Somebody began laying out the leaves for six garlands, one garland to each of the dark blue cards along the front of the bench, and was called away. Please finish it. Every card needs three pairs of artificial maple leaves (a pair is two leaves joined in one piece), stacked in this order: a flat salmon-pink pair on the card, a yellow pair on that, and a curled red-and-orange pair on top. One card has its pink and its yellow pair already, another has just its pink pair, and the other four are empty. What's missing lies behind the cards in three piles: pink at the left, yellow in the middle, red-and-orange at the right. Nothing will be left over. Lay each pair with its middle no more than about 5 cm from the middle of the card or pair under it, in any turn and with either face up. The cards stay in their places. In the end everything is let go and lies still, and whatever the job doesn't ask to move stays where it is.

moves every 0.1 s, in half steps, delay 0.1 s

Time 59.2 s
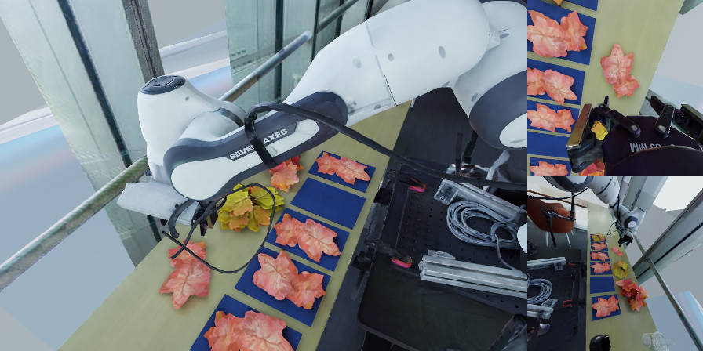C543 R458643357492600498403492523090e576541345

R509546550
R505562546500500506500
R500572537499500508500
R497564524499500508500
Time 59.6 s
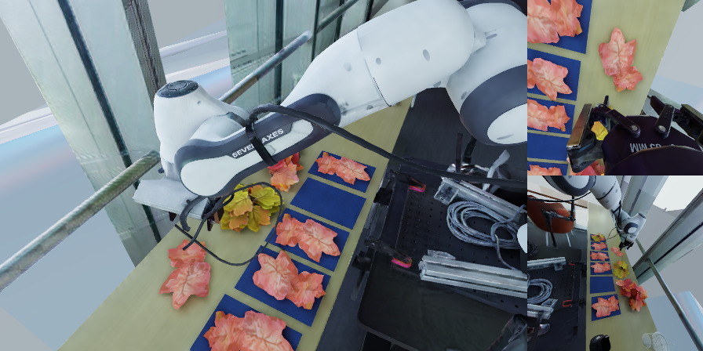C543 R459650365490599497403491523090e576543348

R495568515500500506500
R492566509
R487548503
R480546501
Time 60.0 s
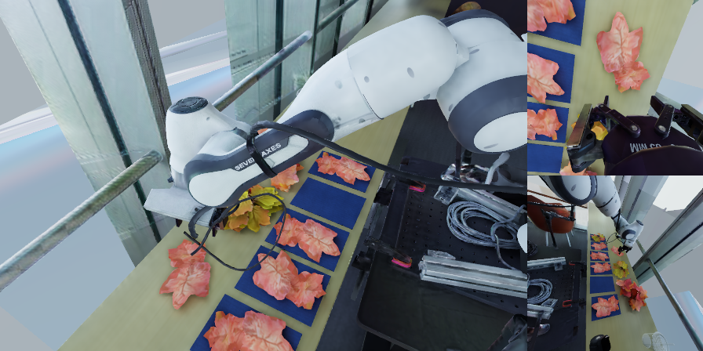C543 R461659367490599496403491524090e575548349

R479542500501500507500
R479534500501500507500
R480534501
R481530503
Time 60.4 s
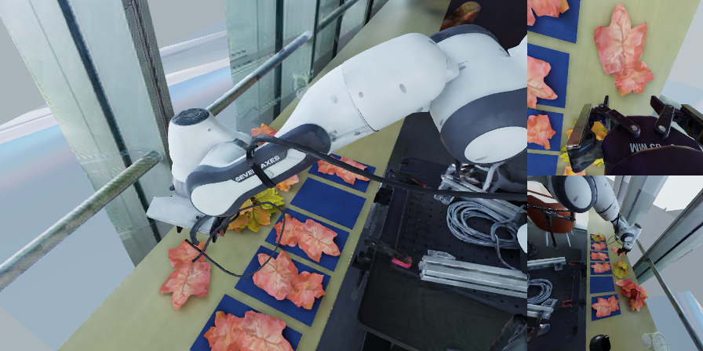C543 R460665367489599496403490523090e575553350

R481526503
R483526502
R483526502
R484522500
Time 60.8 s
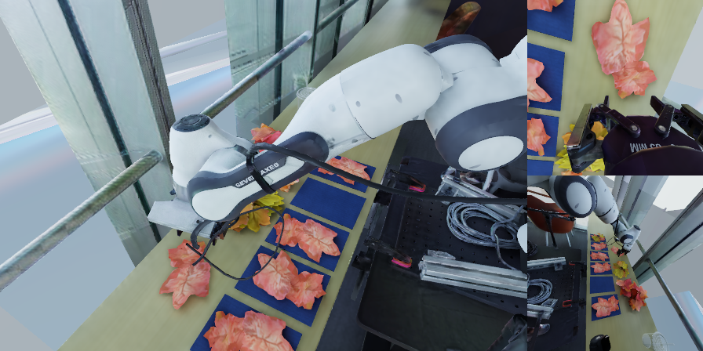C543 R459668367489599496403490523090e575556351

R484522500
R484522500
R484516500
R487512500
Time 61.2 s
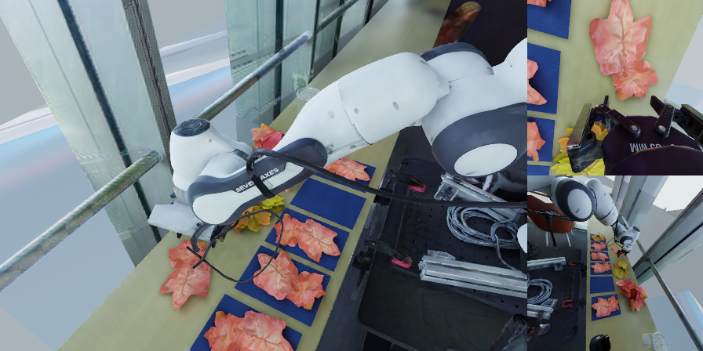C543 R459670367488599496403489523090e575559351

R489508499
R490506498
R492504499
R492506499
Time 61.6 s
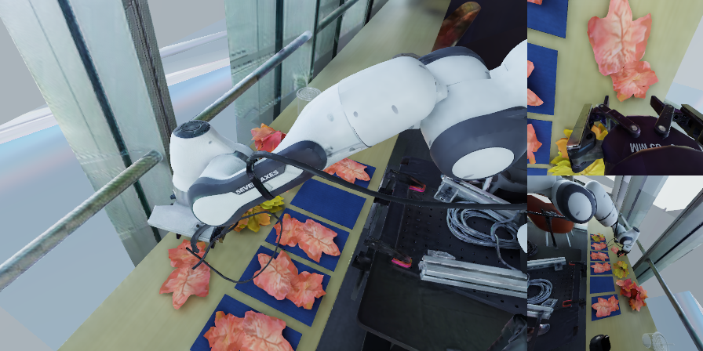C543 R458671367488599496403489522090e575561351

R494506500
R494506500
R497504500
hold
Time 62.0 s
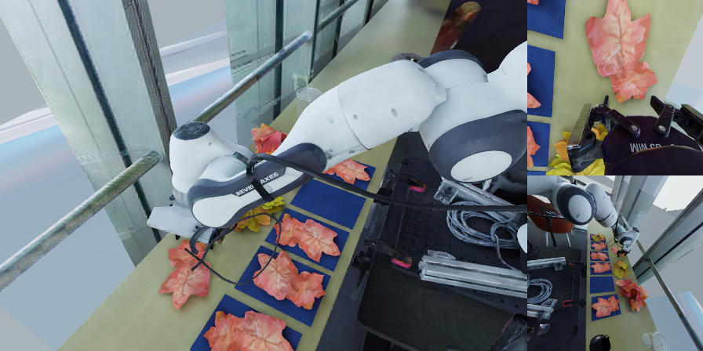C543 R458671367487599496403488523090e575562351

hold
hold
hold
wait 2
R501498502502500499460
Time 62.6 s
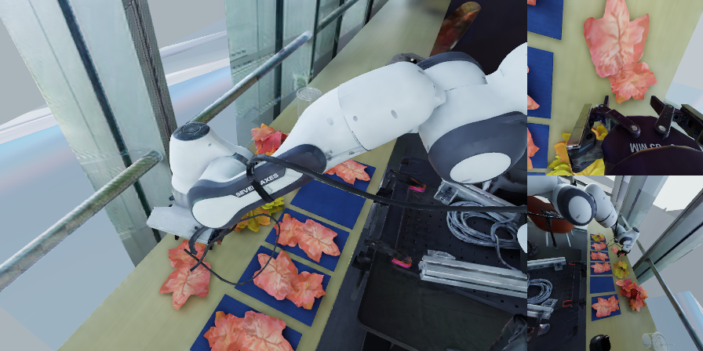C543 R457672367487599496404488524090e575562351

R501498502502500499460
R501498502502500499460
R503500503502500499460
R507506502502500499469
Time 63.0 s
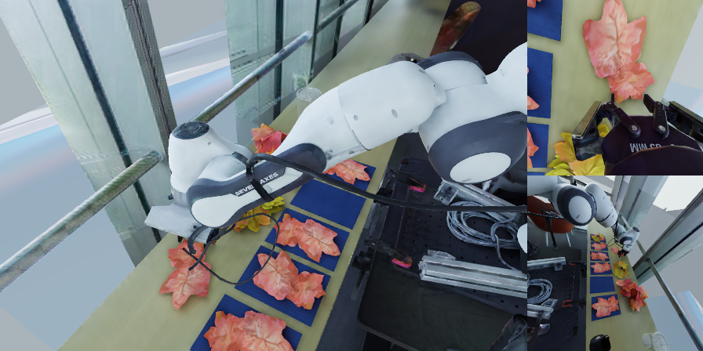C543 R456671367486599496404487524064e575562351

R510502502500500497476e500492497
R510502502500500497476
R510502502500500497476
R510502502
R510502502
R510502502
R510502502
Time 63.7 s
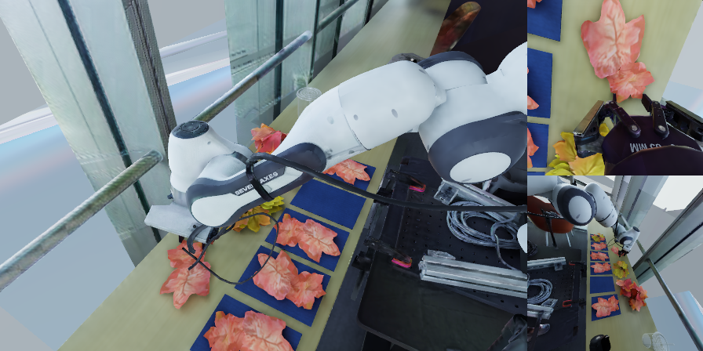C543 R456670367486599496404487524060e575562351

R510496499
R510488499
R510470499
R509452498
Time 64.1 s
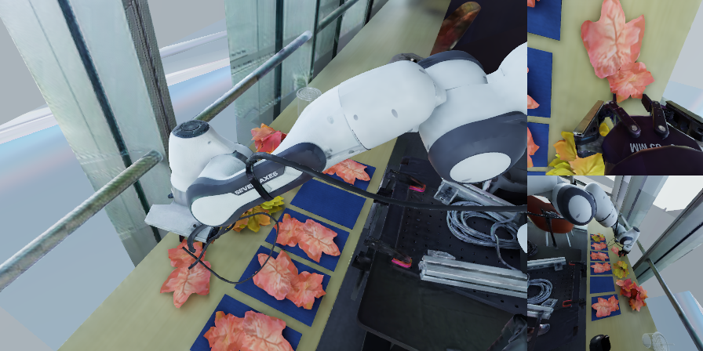C543 R457670368486599497404487524060e575561351

R509422498
R507398496
R535390510
R566394525
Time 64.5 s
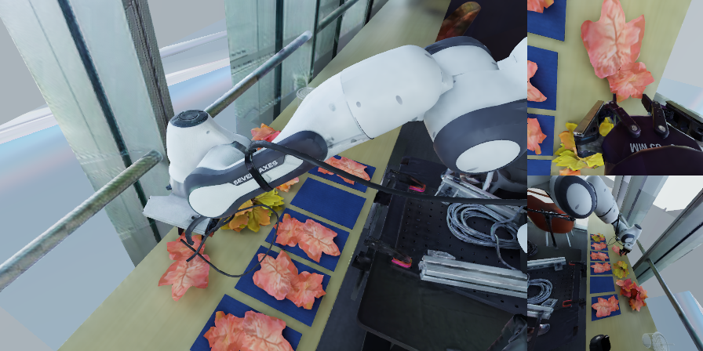C543 R456663369486599498404487525060e575555351

R571422524
R563446515
R548466501
R534478494
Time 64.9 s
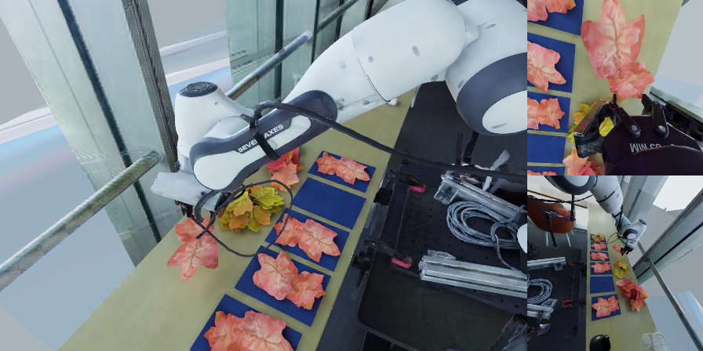C543 R464653375488599497404489526060e577540350

R525482492500494503490
R516482491500494503490
R507482489500494506490
R501480489500496506490
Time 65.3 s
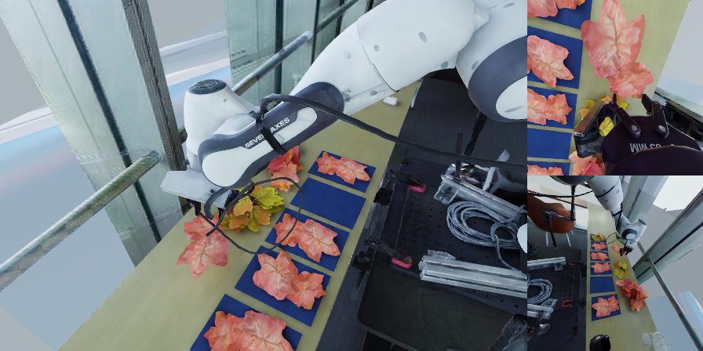C543 R468653376489599497404490525060e578535350

R497480487500496506490
R494480487498496504490
R494480487498496504490
R492484488
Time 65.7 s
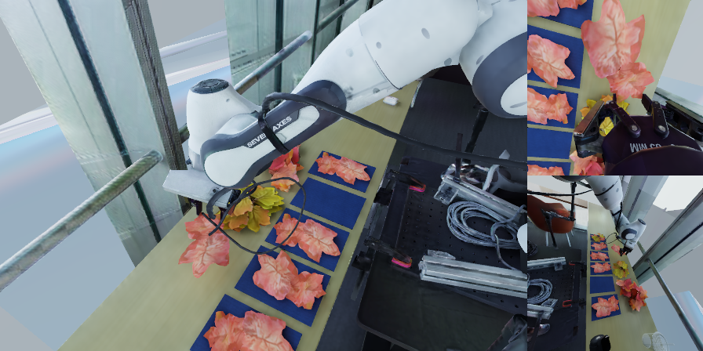C543 R469652375488599498404489525060e578534350

R495488491
R498496494
hold
R499504498
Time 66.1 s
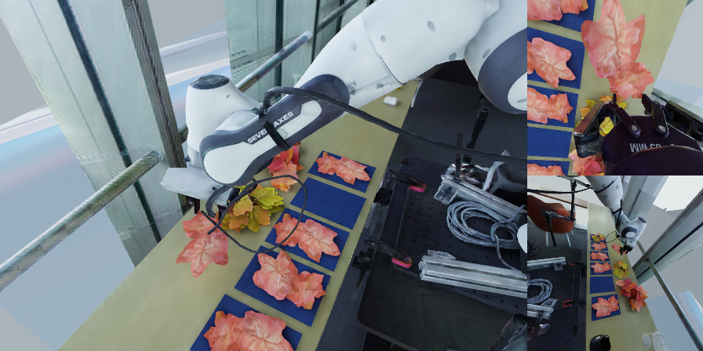C543 R468650374487599497404488524060e579532349

R500504500
hold
hold
hold
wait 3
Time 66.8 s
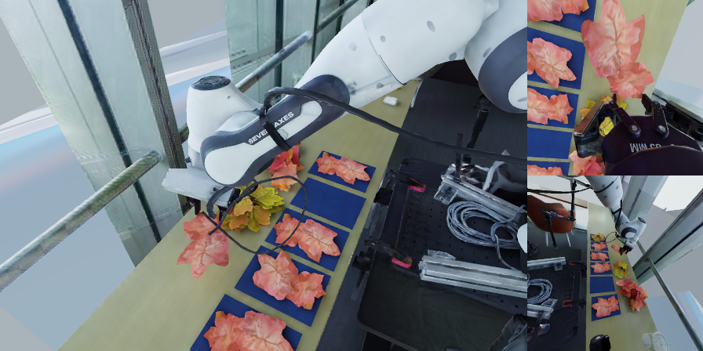C543 R468651374487599497404488524060e579532349

hold
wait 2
R507500508501498502490
R517500514
R544502530502490499490
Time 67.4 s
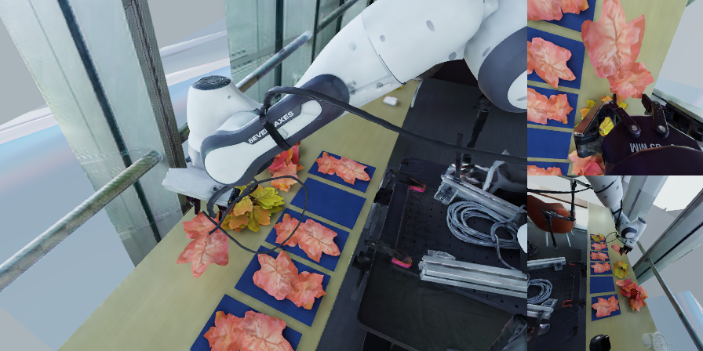C543 R468651374487599497404488523060e579532350

R568502542502482499490
R567498538500482497490
R576494540500476497490
R582492540500470497490
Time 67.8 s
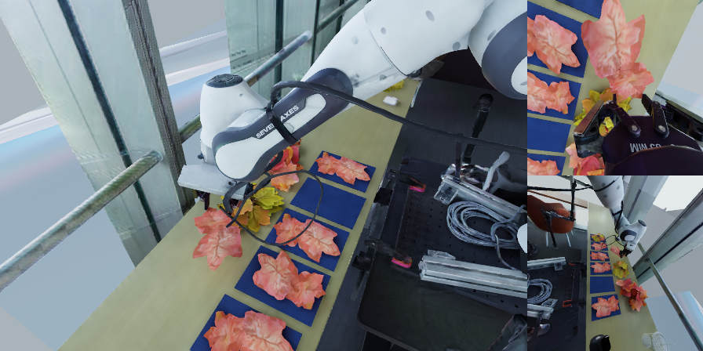C543 R474652381487599497402488516060e580529352

R584494539500468497490
R590494544500466497490
R594494546502464499490
R590494544502466499490
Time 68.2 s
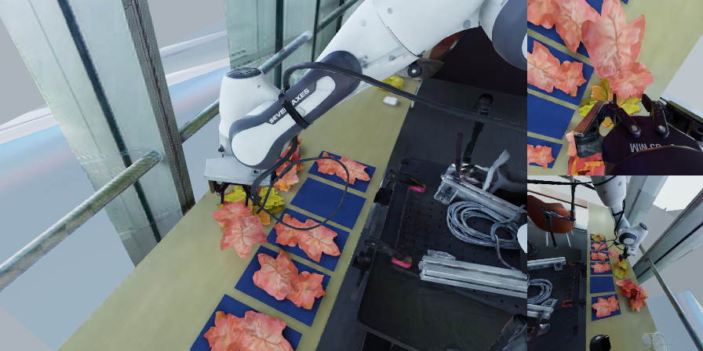C543 R484652387488599495401488500060e583523356

R593494547502464499490
R594494548502462499490
R590492547502464499490
R593494550502464499490
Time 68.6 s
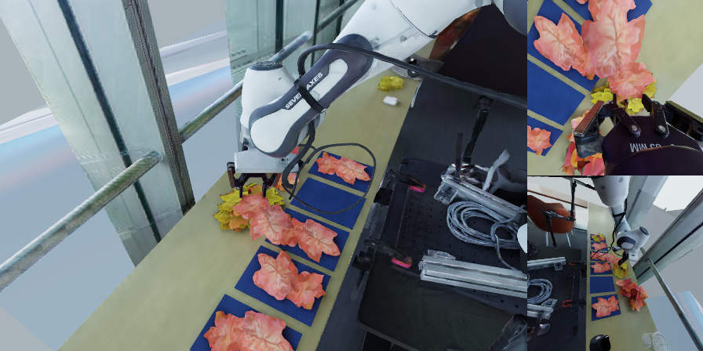C543 R496653394489599492402488482060e587517362

R594494551504462499490
R589496548504464499490
R590500549504464499490
R591502551503462500490
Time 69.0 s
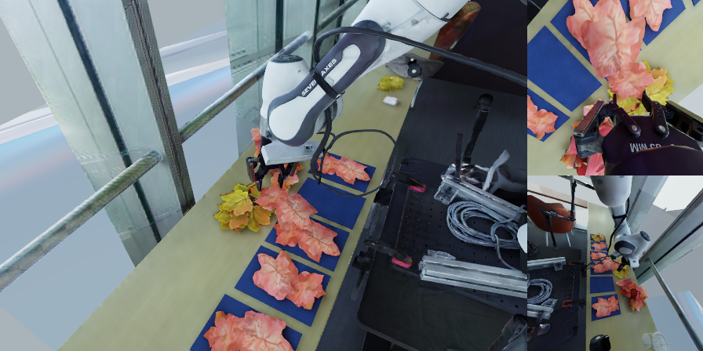C543 R507653402490599491407487464060e592512367

R585504551503464500490
R587508552502464499490
R588514554502464499490
R569512541503470500490
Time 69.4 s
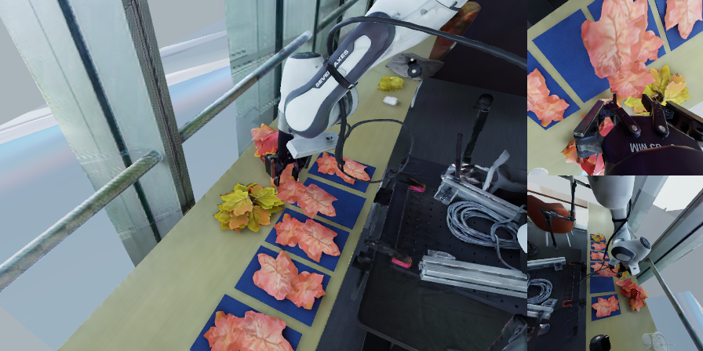C543 R519655409491599489416487448060e596510373

R562518539503476500490
R557522533503478500490
R549528529503484497490
R545532528503488497490
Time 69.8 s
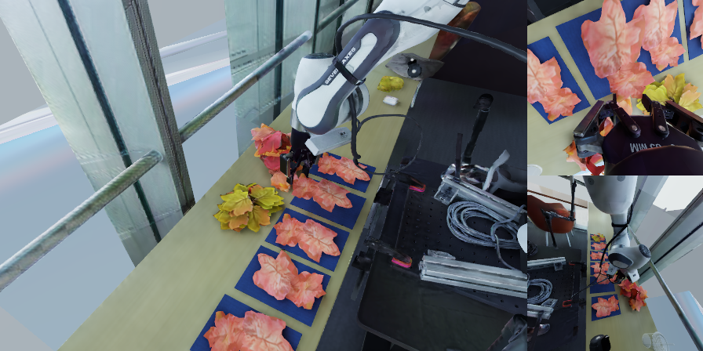C543 R527658414492599488423486438060e598509377

R534534524503494497490
R523538520
R514540517
R510542515
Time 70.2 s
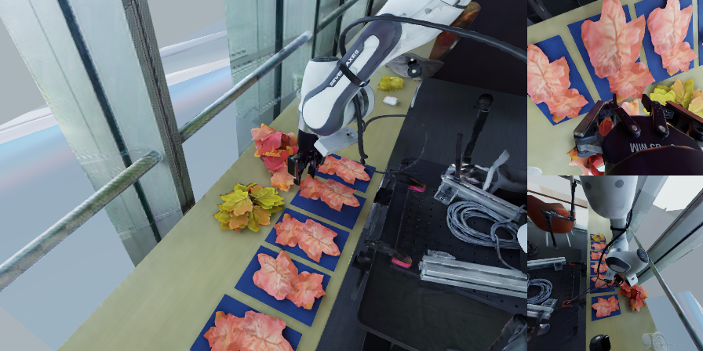C543 R532660416492599487425486435060e599510379

R507538515
R505536515
R502530517
R502528517
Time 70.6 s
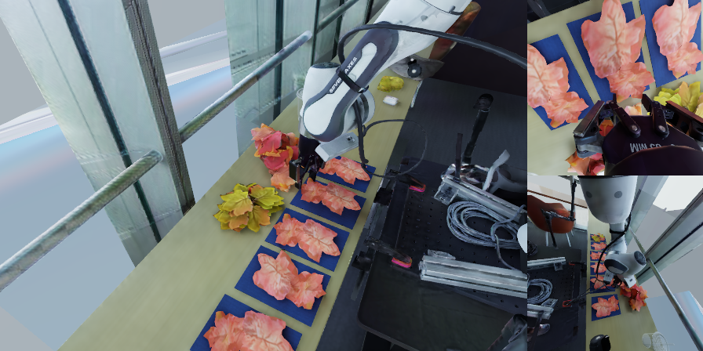C543 R533664416493599488426486435059e598511380

R499526517
R497526518
R497522518503500500524
R497520518503500500524
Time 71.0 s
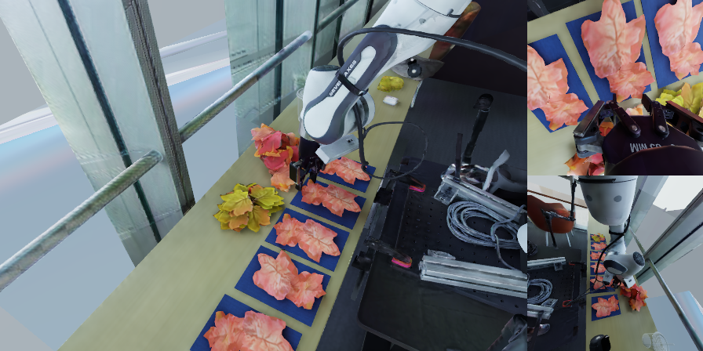C543 R533665416493599488426487434059e598512381

R497518518502500499524
R497518518502502499516
R497516518502502499507
R499516517
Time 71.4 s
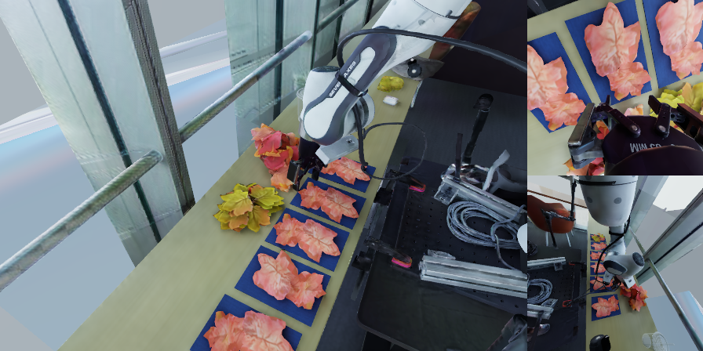C543 R533666416493599488426486434084e598513381

R499512514
R499508508
R498502504
hold
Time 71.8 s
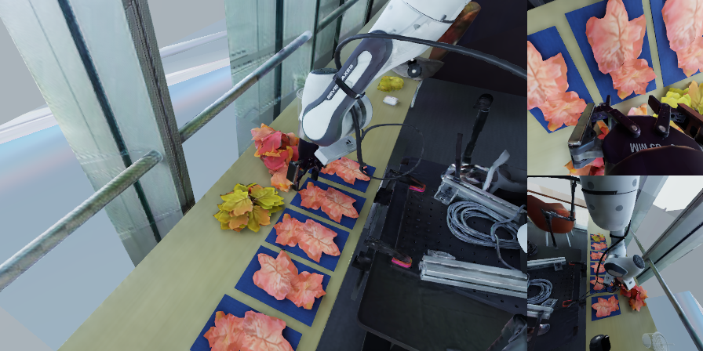C543 R533668418493599488426487434084e597515382

R500496497
R500496497
R503484497
R504470499
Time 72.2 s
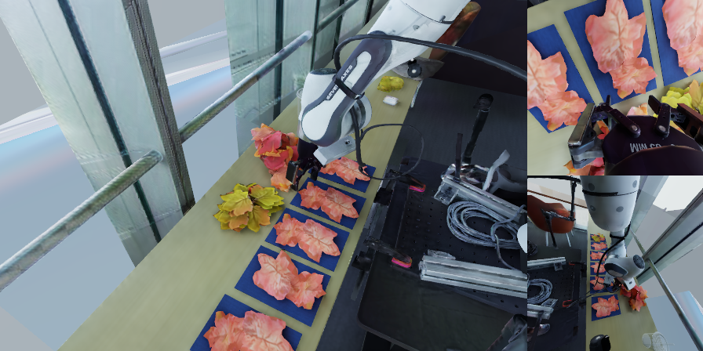C543 R532668418493599488425487435084e597515383

R504438502
R505406503500498500500
R487400488502482499507
R470408471504468499507
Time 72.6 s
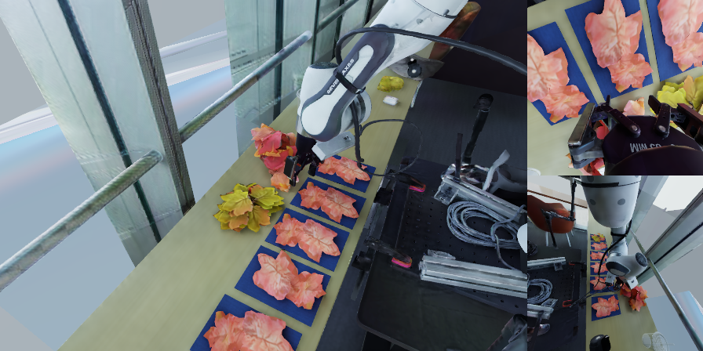C543 R530663420491599490426487434084e598513382

R479436466503472497505
R472454458503464497500
R468466459503456497500
R457466463504448499500
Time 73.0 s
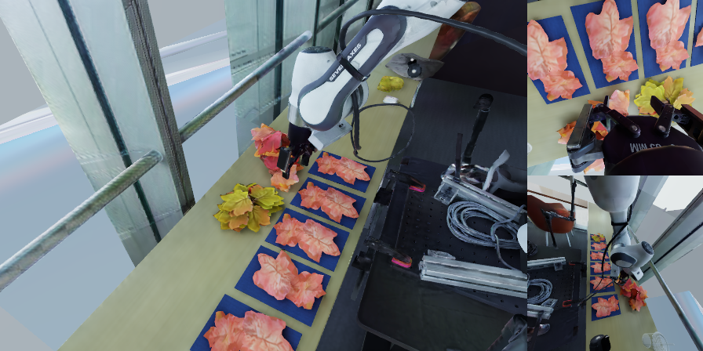C543 R524654416492599492436489424090e600508378

R449464462504444499500
R443462462504442499500
R442462460504442499500
R441466461504442499500
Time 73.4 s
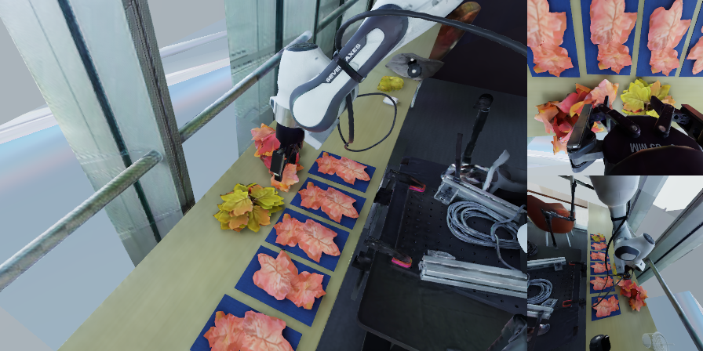C543 R515649412493600494458492410090e598508375

R441468461503442497500
R440472464503440497500
R436476465505440496500
R434478467505440496500
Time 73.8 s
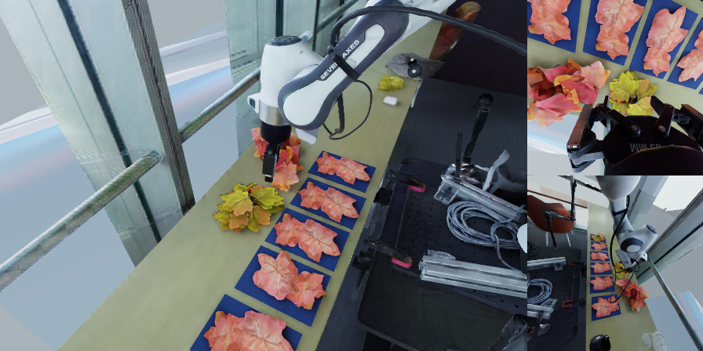C543 R506644406494600496484495401090e597508373

R433480465505442496500
R433482465505442496500
R439484468503448495500
R452488475502456496500
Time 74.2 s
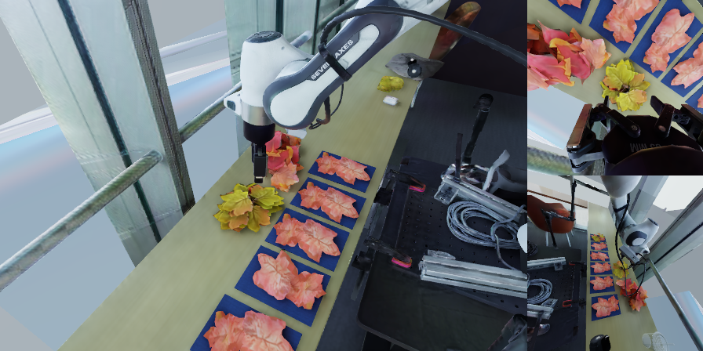C543 R497640402495600498512499401090e595511372

R459490480502466496500
R467494483499472496500
R473494484499476496500
R476494484499480496500
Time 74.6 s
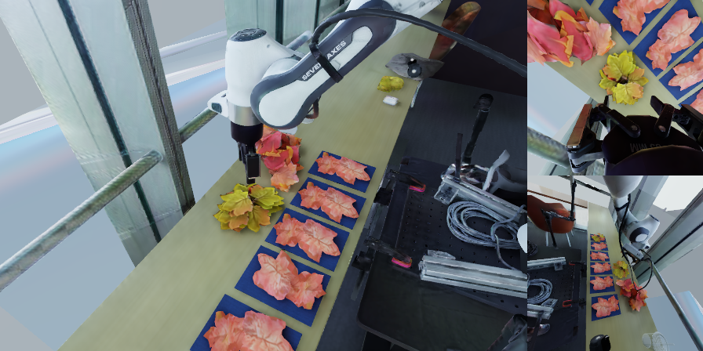C543 R490638399496600499527500404090e592513371

R479496484499482496500
R480496483499486496500
R480496483499488496500
R483496483499490496500
